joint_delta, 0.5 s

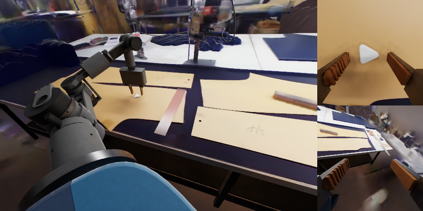R joints 82 1 -110 94 101 3, 337 -488 393, 90 0 -44, 14 -95 29, 68. L joints -21 8 -76 -88 105 -30, 345 698 34, 0 0 -100, 60 -80 0, 58. Base. Head 54 42. Camera 81 44 486, 41 66 -63, 81 -58 -8

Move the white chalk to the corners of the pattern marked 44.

L519496496498481499495 B500500500 E499500
